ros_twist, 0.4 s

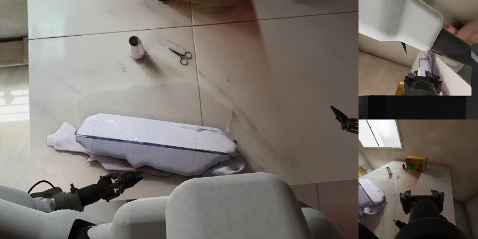R 293 -448 219, 74 33 -59, 39 -92 -2, 89. L 147 131 115, 27 -93 -25, -43 12 -90, 34. Camera 113 19 1175, 17 -2 -98, -9 -100 0

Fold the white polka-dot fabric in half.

finished: true
